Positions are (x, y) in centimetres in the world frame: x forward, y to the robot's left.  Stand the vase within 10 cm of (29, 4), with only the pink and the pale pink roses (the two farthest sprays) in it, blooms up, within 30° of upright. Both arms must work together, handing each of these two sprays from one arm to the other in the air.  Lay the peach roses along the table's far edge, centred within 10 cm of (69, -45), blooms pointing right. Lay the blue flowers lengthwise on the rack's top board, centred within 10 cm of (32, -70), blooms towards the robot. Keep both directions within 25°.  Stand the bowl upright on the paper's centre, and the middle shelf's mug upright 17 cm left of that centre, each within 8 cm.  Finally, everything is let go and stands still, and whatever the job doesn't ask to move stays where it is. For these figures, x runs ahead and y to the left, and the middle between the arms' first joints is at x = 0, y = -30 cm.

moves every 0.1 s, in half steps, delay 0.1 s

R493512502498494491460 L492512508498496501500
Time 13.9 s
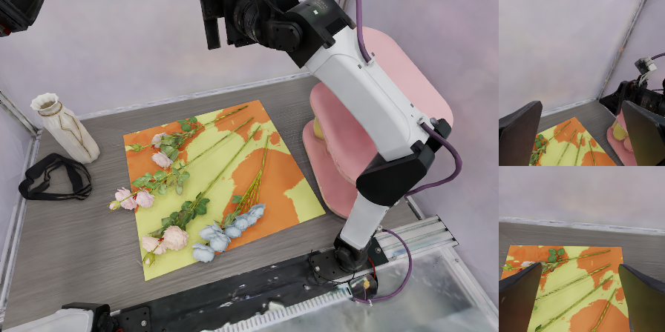C555 R488570392462526589592503539086 L433529343525474593590471467087

R488524505498488485460 L483526516495494503500
R478542506497480474461 L470546527491490504500
R469556508495472464488 L458554532490486506500
R468566512495468459493 L449554534492482508500
R470570512496466455500 L450548530495482509500
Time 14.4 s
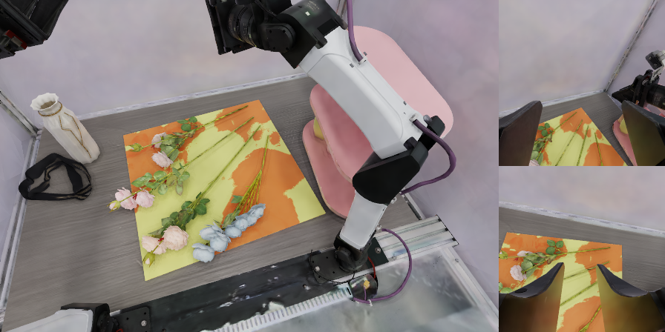C555 R484577392457532584588494547037 L429539348521483596591468475087

R481546509498474468500 L462526519502488509500
R484534506500474471500 L458524517501486511500
R484532506502472471500 L453524518503486511500
R487524509502476476500 L461516514505488512500
R485536510502474471500 L457526519501488511500
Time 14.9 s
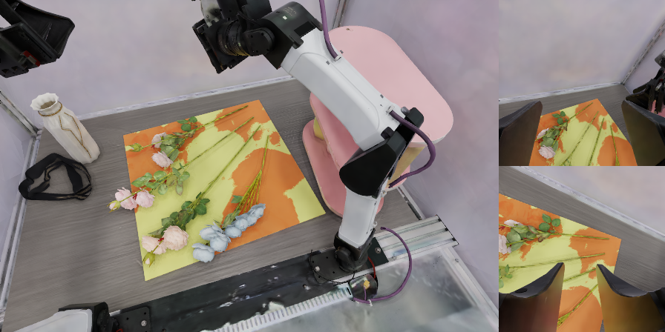C555 R480589393452546575576479562037 L422551354513492599594469485087

R485540510500472469500 L456528523501486511500
R487526509502476476500 L460520518503488511500
R487532509501474473500 L457530521501488511500
R489538509502470471500 L452532524501486513500
R491526510502474478500 L457522519503488511500
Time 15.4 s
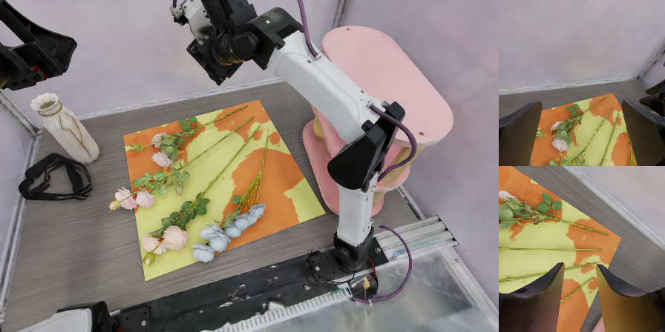C555 R476600394451557565559467573037 L414562359506499600596472494087

R491536512501472475500 L454530523501488513500
R489542511501470473500 L449534527501486513500
R491530510501474480500 L454526525501488511500
R491538512501472475500 L451536528499486512500
R492544514501468473500 L448540531499486512500
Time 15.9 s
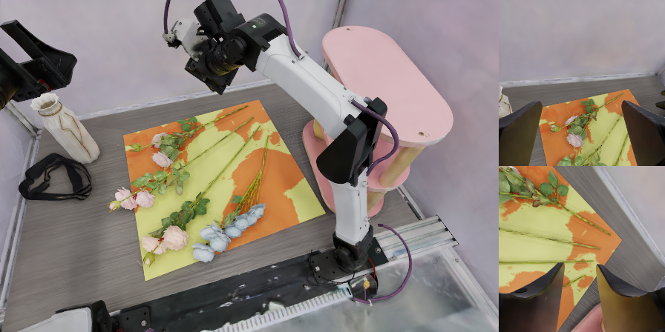C555 R474610395451566557543462582037 L408571362501504600597474500087

R494530513501474480500 L454532525501486511500
R497542512501470475500 L447538527499486512500
R498546514499468475500 L445542528499486512500
R497534512499472479500 L450528524501486513500
R498544514500470477500 L445538526499486512500
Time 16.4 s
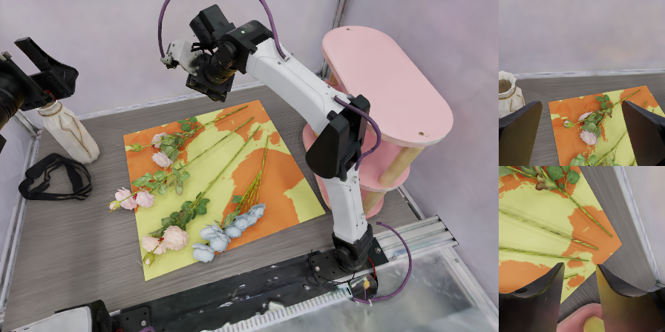C555 R473620397453575547522458588037 L401582366495510599597477508087

R501552513499466475500 L445542528499486512500
R499536510499470481500 L448530523501488513500
R501546513498468479500 L446540524499486512500
R500552515498466477500 L443542526498486514500
R501540511499470481500 L451530520501488513500
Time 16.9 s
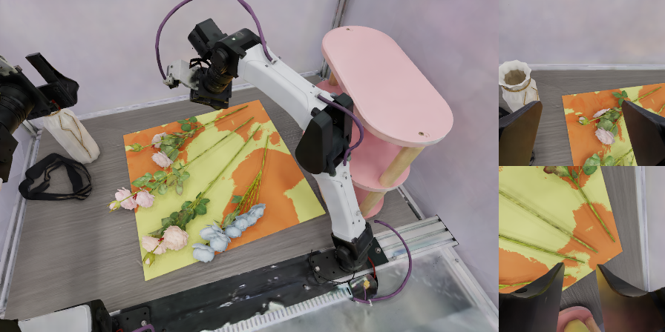C555 R473631399458582538501459591037 L394592370488516598597481514087

R503548511498468479500 L444538522499486512500
R503554511496464476500 L442542523499486512500
R503540511497470481500 L449530519501486513500
R505552512496466478500 L443540520499486512500
R508558508494464476500 L440544521498486514500
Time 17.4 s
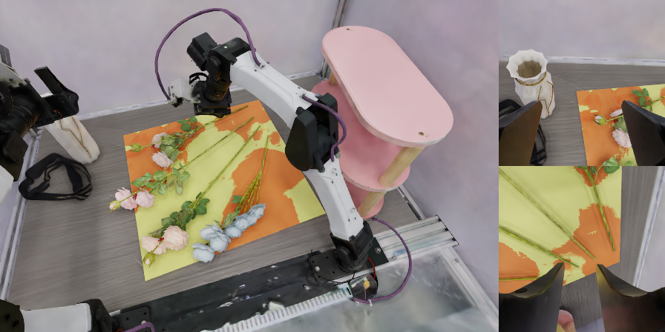C555 R473643401465589528477463590037 L386604374481522596596485522087

R507542506497470481500 L448530517501488513500
R509552507496466478500 L443540520499486512500
R511558507494464476500 L443544520498486514500
R511546507497470481500 L448530517501488513500
R512556509496468478500 L442542515498486514500
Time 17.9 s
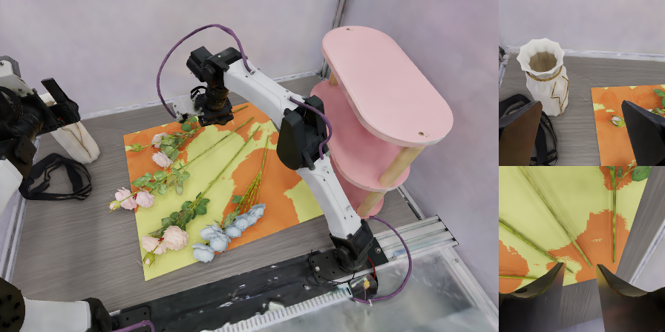C555 R474655402472594520456469584037 L379615377475526593595489529087

R517556507494466478500 L442540515498488514500
R519552507494470478500 L446532514501488513500
R521554508494472478500 L451530513501488513500
R521544508495474480500 L458522509501490511500
R519532507497476482500 L461514508503492511500
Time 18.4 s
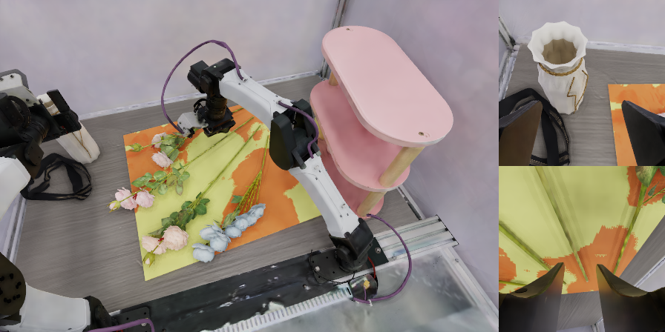C555 R475665403480597513441477577037 L373624379470529591594493533087

R517526507498478485500 L463510506503492511500
R517522505497482487500 L465508505503492511500
R520518503497486487500 L469506506502494509500
R520520503497488487500 L472504505502494509500
R520520503497490487500 L472504505502494509500
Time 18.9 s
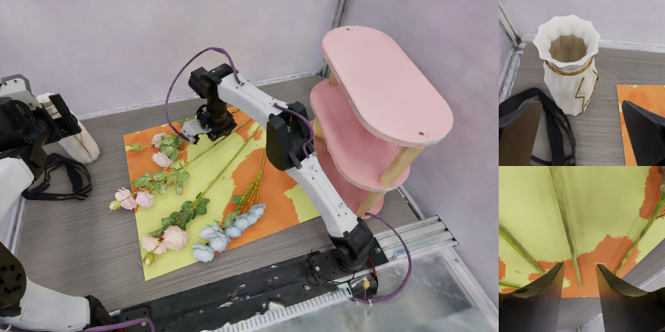C555 R476670404484598511431481570037 L370628379467530590593495536087

R518520503497490489500 L472504505502494509500
R516516502497490489500 L472502505504494509500
R516508502496492491500 L474500503504494507500
R514504502498494493500 L477496502504496507500
R517500498497498495500 L481494501504496507500
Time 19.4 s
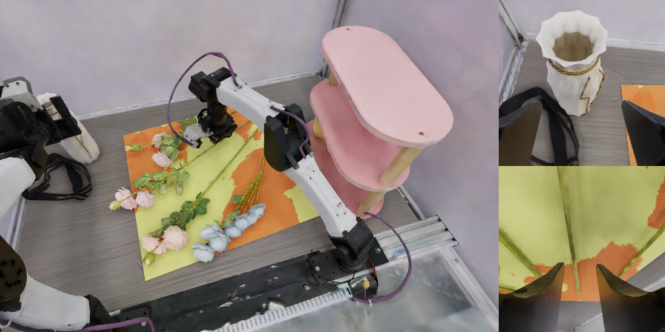C555 R476673405487599510427484567037 L368630380466530589593496537087

R517498498497498495500 L481492501504496507500
R518500497495500495500 L481494501502496507500
R515496498 L483494502502496507500
R513496497 L485496502503498505500
R509498498 L489496501
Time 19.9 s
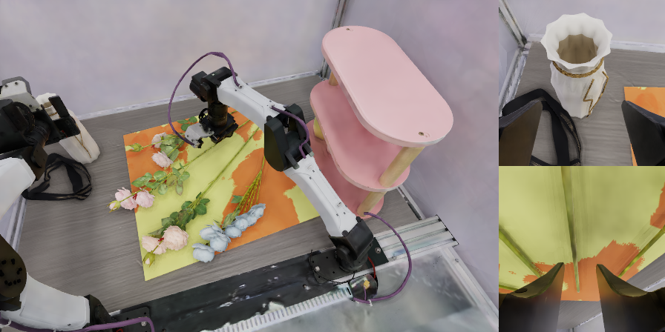C555 R478673405488599509427485566037 L366630380464529589592498538087

R505504497 L494496500
R501502496
hold
hold
hold
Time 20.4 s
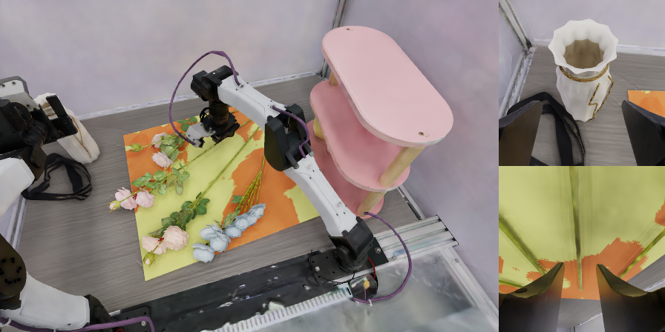C555 R479673405489599508426487566037 L365629380463527589592499539087

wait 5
R498512501502498501500 L495502517
R498522499500496500500 L488504536
R500538500500494500500 L482502549
R497532503503492503500 L478484556
R492516506505494505500 L484466543507500504500
R489496511508496508500 L488458536507500504500
R489498511506496508500 L489464532505500504500
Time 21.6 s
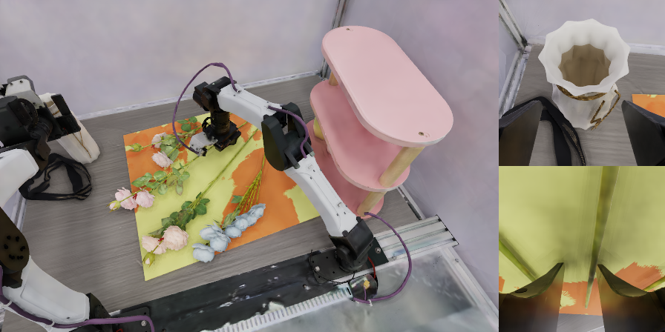C555 R480682403493600505425492565036 L362634387464530588592499539087

R489504511506496508500 L489468534
R489504511506496508500 L493476527
R488508513506496508500 L494480523
R488510513506498508500 L496478522
R486514513506498508500 L495474526
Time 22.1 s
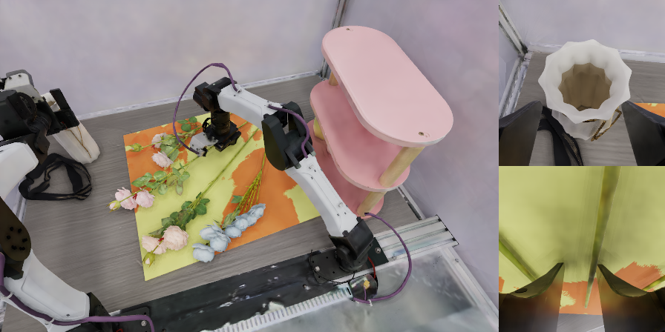C555 R480682403492600505424491565036 L361633391463529588592499539087

R486518513506498508500 L493476525
R486518513505498505500 L496476522
R486518513505498505500 L500478516
R486516513505498505500 L501476513
R486516513505498505500 L501474511
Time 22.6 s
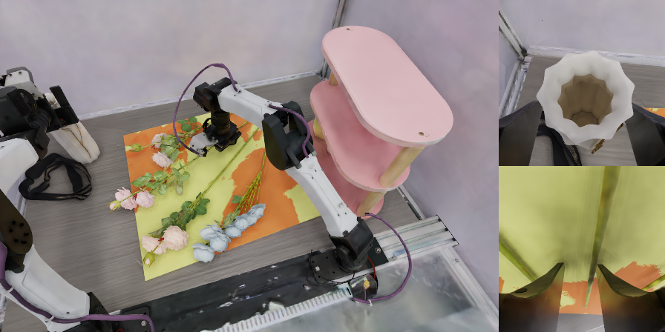C555 R480682403492600506424490565037 L360633393463530588592499539087

R486516513505498505500 L501474511
R488518513505498505500 L501476511
R486516513504498507500 L501476511
R486516513505498505500 L502478509
R486516513505498505500 L503488505
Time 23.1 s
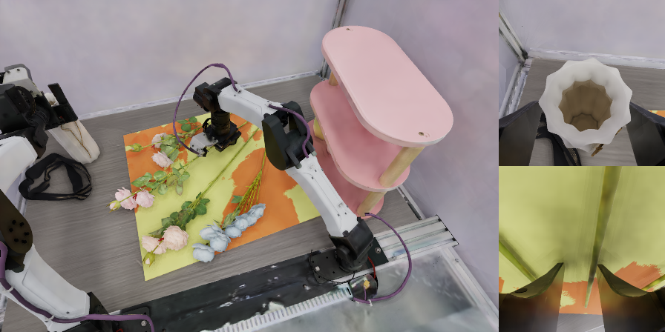C555 R480682403492600506424490565037 L359631394463528589592499539087

R486516513505498505500 L504498501
R486516513505498505500 L502504499
R486516513505498505500
R486516513504498507500
R486518513505498505500
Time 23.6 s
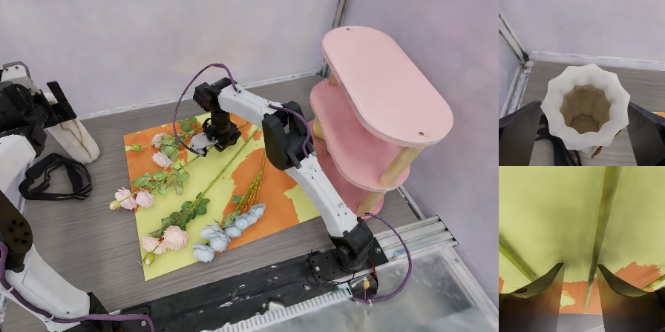C555 R480682403492600506424490565037 L359630394463528589592499539087

R486512513505498505464 L502500501500500500460
R486508513504498507464 L500500500500498500460
R481502516504498507476 L500500500500498500460
R487498509502498507500 L498502499500498500460
R491498504 L499476496500498500460
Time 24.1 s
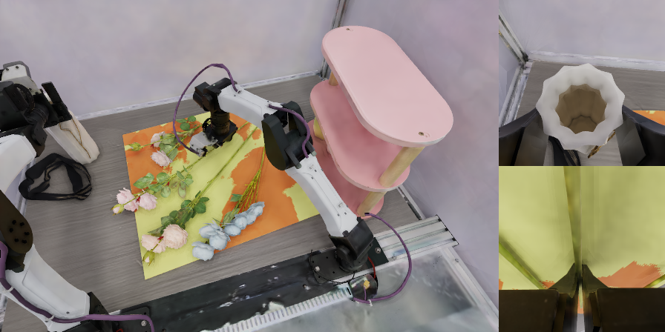C555 R479682405491599508424488564002 L359630394463528589592499538062

R496498501 L500448494500498500460
R496498501 L509440467500502500490
R496498501 L520432443
R496498501 L528424427506506502490
R496498501 L536424408508508502490
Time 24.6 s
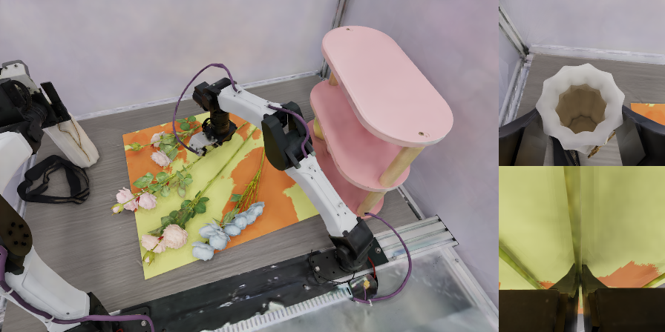C555 R479682405491599508424488564002 L361630391464534587592499539062

R496498501 L536424406512510503490
R496498499 L534420406517510505490
L523420438521508506490
L525422440523508508490
L527426441525510509490
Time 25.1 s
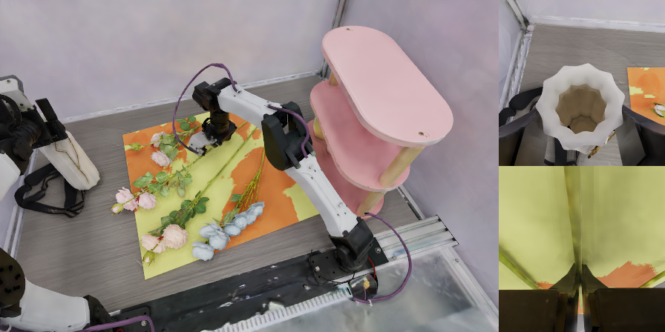C555 R478682405490599508424487563002 L367629373467541585593499537062

L533432426525512509490
L524426444525510509490
L525430445525510509490
L529434446526510509490
L536444429525512509490
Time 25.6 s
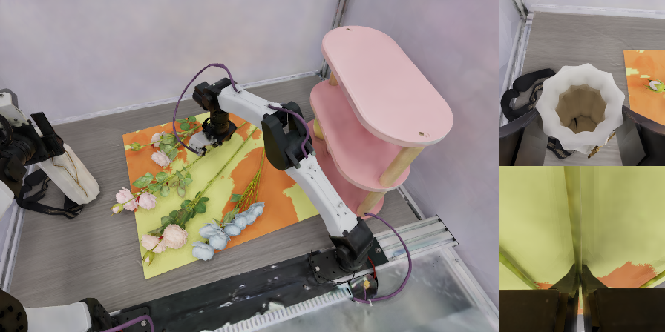C555 R478682405490599508424487564002 L371628360469541586594498535062

L528440450525510509490
L528438452526510509490
L530448450526510511490
L535460441525512509490
L527454454524510511490
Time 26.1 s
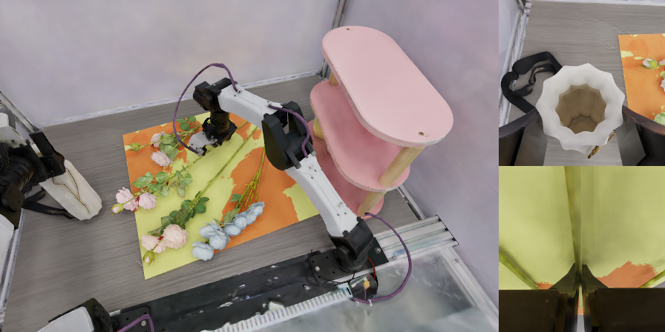C555 R478682405489599508424487564002 L377629347471540587594497533062

L521456468526510511490
L518466480524510511490
L517478482523510508490
L514470487524508511490
L513474491522508510490
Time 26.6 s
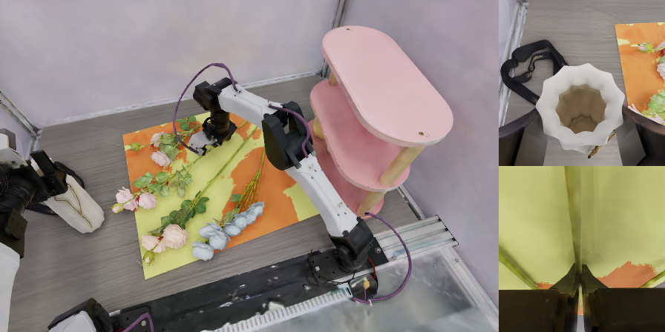C555 R478682405489599508424486564002 L381630338472537589595497531062

L511474499521508508490
L507480504517508507490
L504484507515506506490
L504490507515506506490
L505496505515506504490
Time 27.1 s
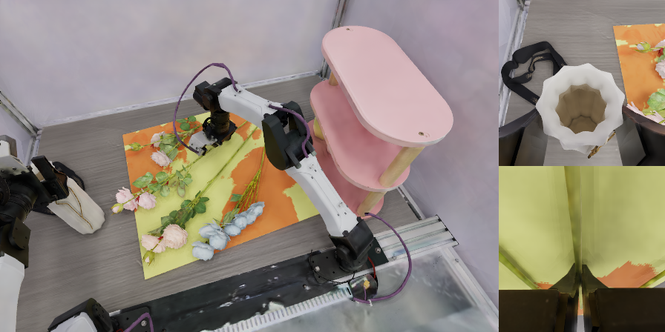C555 R478682405489599508424486564002 L382630337472534590595498530062

L505500505514506504490
L505500505512506503490
L505500505508506502490
L505500504508504502490
L503500503506504502490
